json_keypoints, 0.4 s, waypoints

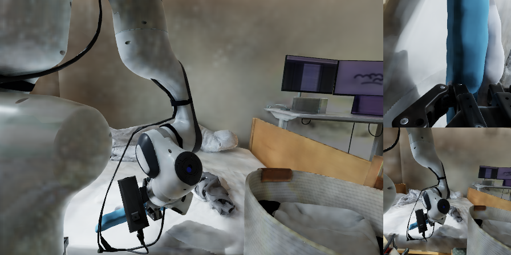R 365 109 182, 34 67 -66, 28 60 75, 23. Camera -76 -296 562, 86 47 -18, 49 -87 6
{"arm": {"points": [324.4, 29.0, 261.6, 358.9, 96.5, 166.1, 371.1, 122.1, 198.2]}}

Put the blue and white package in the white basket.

{"arm": {"points": [311.0, -35.1, 420.1, 357.7, 34.7, 333.8, 365.2, 45.5, 348.9]}}
